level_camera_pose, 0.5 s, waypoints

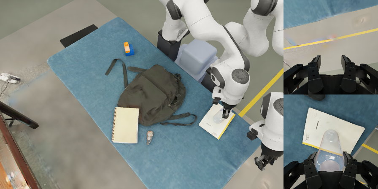R 467 945 384, 19 98 -8, 36 1 93, 54. L 522 809 91, 21 88 -42, 90 -1 44, 44. Camera 1093, 0 89 46, 100 0 0
R617736346519598492536501593054 L631702273521588458590499544044

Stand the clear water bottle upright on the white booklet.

R617737347520598492536500593066
